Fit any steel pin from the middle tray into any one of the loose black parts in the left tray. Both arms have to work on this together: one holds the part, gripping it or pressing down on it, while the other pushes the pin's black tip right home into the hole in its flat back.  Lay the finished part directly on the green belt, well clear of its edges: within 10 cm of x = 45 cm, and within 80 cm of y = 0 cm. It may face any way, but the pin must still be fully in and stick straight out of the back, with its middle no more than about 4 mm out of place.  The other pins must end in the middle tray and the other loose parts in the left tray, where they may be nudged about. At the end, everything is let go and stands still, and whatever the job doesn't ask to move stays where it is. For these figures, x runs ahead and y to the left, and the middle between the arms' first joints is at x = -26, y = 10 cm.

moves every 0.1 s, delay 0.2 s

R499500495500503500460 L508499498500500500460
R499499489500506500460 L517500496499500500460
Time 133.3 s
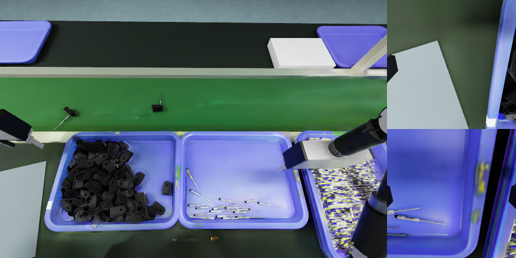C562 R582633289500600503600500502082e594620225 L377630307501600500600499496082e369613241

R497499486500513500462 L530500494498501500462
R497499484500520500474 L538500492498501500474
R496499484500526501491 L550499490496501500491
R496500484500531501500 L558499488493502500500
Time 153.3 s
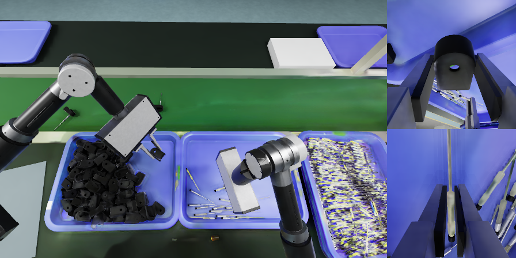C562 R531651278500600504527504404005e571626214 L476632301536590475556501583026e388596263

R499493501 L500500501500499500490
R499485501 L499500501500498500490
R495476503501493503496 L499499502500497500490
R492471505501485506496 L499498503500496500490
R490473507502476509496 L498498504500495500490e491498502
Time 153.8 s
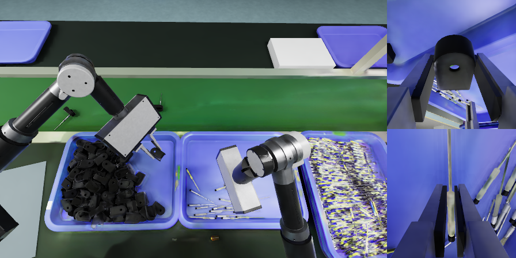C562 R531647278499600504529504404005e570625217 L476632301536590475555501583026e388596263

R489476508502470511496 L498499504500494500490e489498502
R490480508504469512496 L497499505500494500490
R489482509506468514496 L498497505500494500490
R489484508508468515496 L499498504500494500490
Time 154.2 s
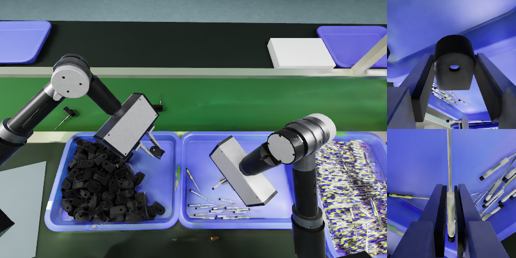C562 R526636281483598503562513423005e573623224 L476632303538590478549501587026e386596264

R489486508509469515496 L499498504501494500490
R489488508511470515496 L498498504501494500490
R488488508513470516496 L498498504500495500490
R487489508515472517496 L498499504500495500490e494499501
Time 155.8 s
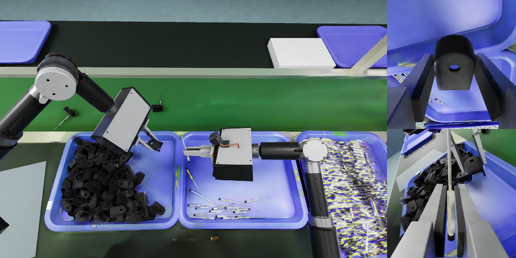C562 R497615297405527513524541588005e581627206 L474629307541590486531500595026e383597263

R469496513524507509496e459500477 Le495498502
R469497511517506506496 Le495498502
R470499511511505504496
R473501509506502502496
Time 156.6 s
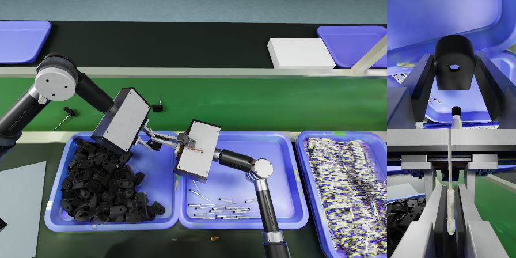C562 R476613307405500530530501595005e560627197 L474629307542590487530500595026e382597263

R498500501
hold
hold
hold
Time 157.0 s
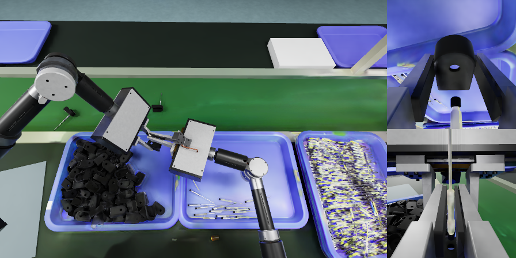C562 R473613307405500530530501595005e558627198 L474629307542590487530500595026e382597263

hold
R499502500
R498503501
R497503501
R498503500
R498503500
R499502500
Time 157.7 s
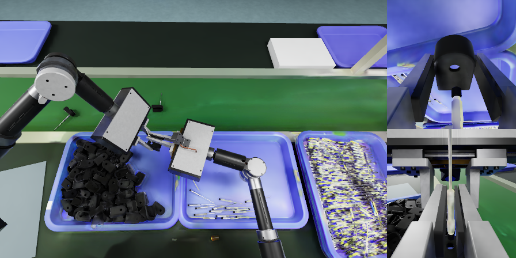C562 R472615308405500530530501595005e558627198 L474629307542590487530500595026e382597263

Re506501500
Re507501500
hold
hold
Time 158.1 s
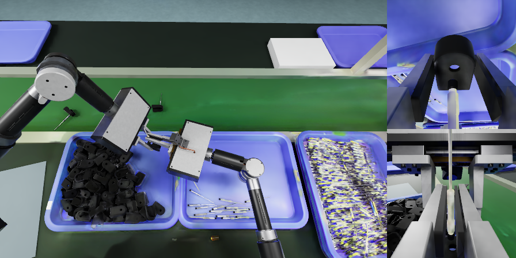C562 R472615307405500530530501595005e558627198 L474629307542590487530500595026e382597263

hold
R500503501
R500505501
R500506500
R500506500
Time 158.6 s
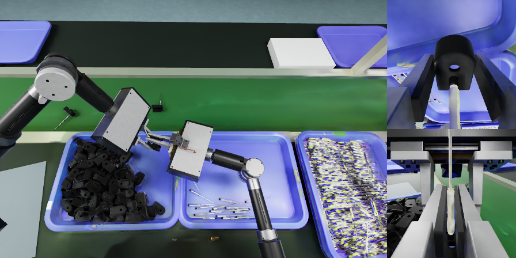C562 R472616308405500530530501595005e559627198 L474629307542590487530500595026e382597263

R500507500
R500508500
R501507500
R501507500
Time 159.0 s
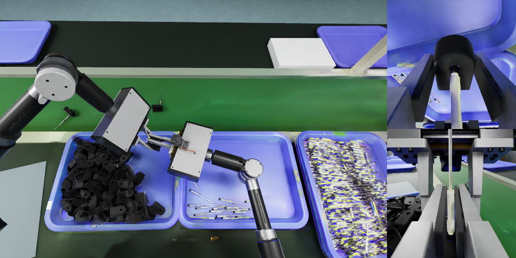C562 R472618308405500530530501595005e559627198 L474629307542590487530500595026e381597263

R500507500
R500508500
R500506500e507501500
R500504500e507501500
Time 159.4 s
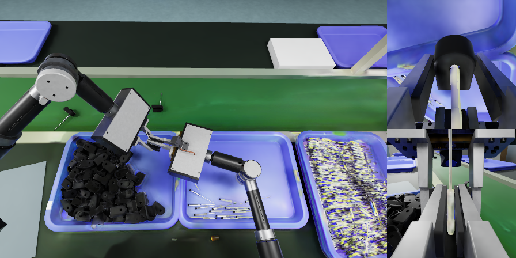C562 R472620308404499530530501596005e559627198 L474630307541590487530500595026e381597263

R501501500
R500498500
hold
hold
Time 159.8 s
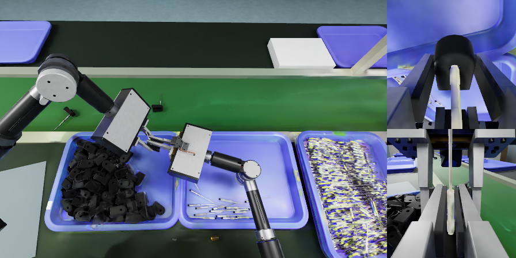C562 R471620308404499530530501596005e560627198 L473630307541590486530501595026e381597263

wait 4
R501502500
R501502500
hold
R500501500500500500514
R500502500500500500506
hold
hold
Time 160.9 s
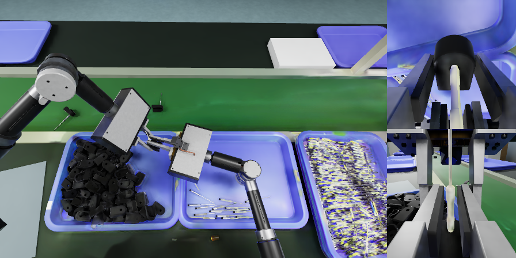C562 R472620308404499530530501596009e560627198 L474630307541590486531500595027e381597263

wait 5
R505500499 L495500501
R510500497 L490500503
R518500495 L481500509
R524499492 L474501514
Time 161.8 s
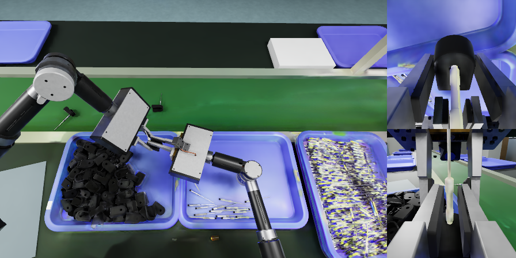C562 R473621307405500530530501595009e561627197 L473629307542590487530500595026e380597263

R524500493 L467501526500498499490
R521501494 L463501535500496499490
R516500495 L462503547500491498490
R512500496 L463505554500487497490
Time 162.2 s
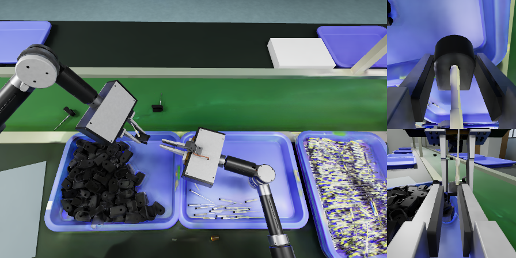C562 R482622305405500530530500595009e566628194 L462630315543589487529500596026e374595264

R506499498 L467508556500484496490e497496502
L471511556500483496490e503496503
L477517550499487496490
L481521544499490497490
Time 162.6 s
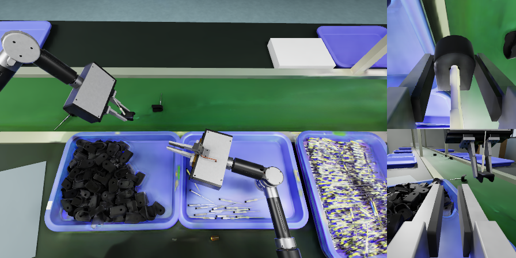C562 R486622304405500530530500595009e569628193 L447632338549587496508499600026e370592266

L487526532500494498490
L491530522
L495530512
L498526505
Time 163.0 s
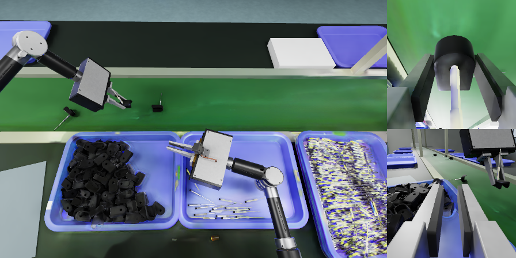C562 R486622304405500530530500595009e569628193 L440642355552585503496500600026e372589269

L499522501
L500517500
L500512500
L500510499
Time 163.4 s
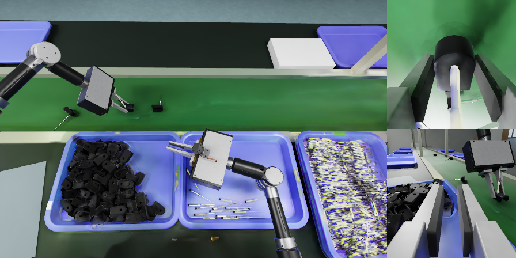C562 R486622304405500530530500595009e569628193 L439652357553585503496500600026e374588270

L500505499
hold
hold
hold
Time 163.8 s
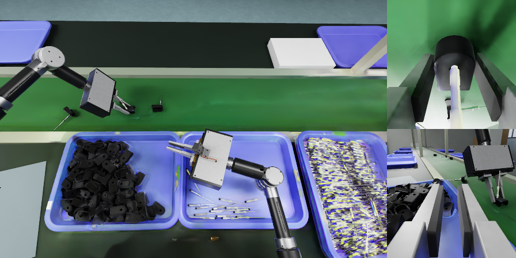C562 R486622304405500530530500595009e569628193 L439655357553585503495500600026e375588270

L500501500500500500518
L500501500500500500518
L500500500500500500510
hold
hold
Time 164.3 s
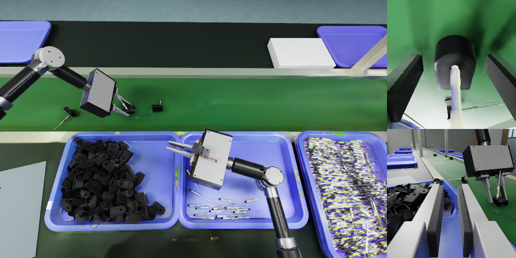C562 R486622304405500530530500595009e569628193 L439655357553585503496500600045e374588270

hold
L496494500
L492487500
L487480500
L484475500
L484477500
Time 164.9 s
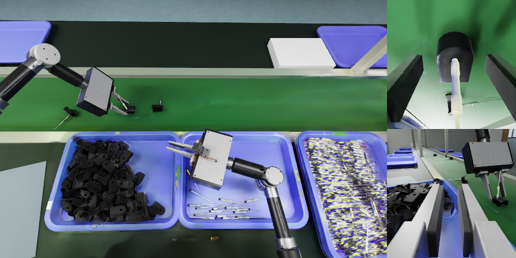C562 R486622304405500530530500595009e569628193 L437652357553585502496500600045e373588270

L487480500
L490485501
L492489501
L496495500
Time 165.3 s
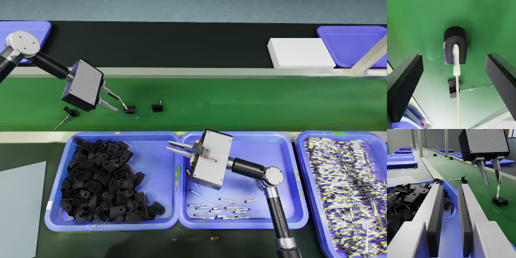C562 R486622304405500530530500595009e569628193 L431643356553585502496500600044e368587269

hold
hold
hold
hold
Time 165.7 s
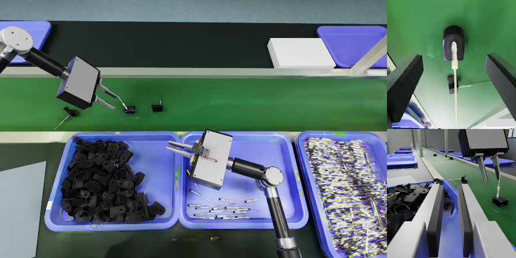C562 R486622304405500530530500595009e569628193 L430641356553585502496500600044e367587269

hold
hold
hold
hold
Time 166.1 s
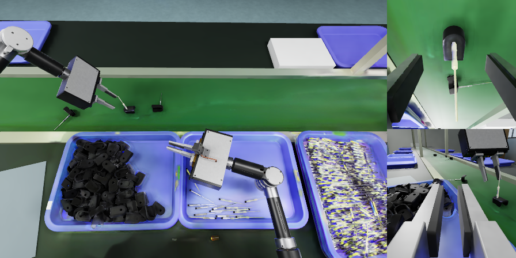C562 R486622304405500530530500595009e569628193 L430641356553585502496500600044e367587269

hold
hold
hold
hold
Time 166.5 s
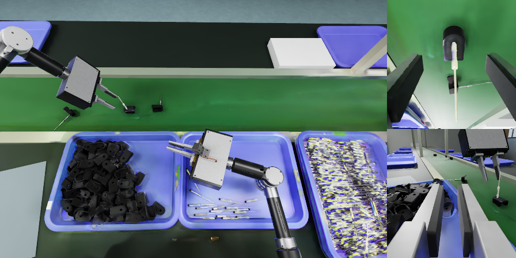C562 R486622304405500530530500595009e569628193 L430641356553585503496500600044e367587269

hold
hold
hold
hold
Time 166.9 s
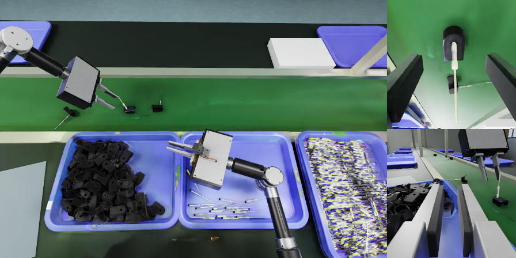C562 R486622304405500530530500595009e569628193 L430641356553585503496500600044e367587269

done
